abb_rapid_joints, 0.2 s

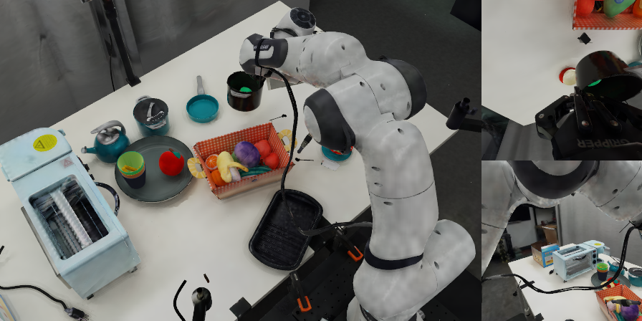R joints -10 33 -12 -100 32 152 -25, 703 -256 188, 39 1 -92, 31 94 14, 6. Camera -29 460 1233, 43 -37 -83, -66 -75 0
MoveAbsJ [-10.4,32.5,-11.7,-100.5,32.3,152.1,-24.9], vmax, fine, tool0;
g_MoveTo 6.3;

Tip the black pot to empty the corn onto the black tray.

MoveAbsJ [-10.6,29.5,-12.3,-101.2,26.7,146.3,-29.5], vmax, fine, tool0;
g_MoveTo 0.0;
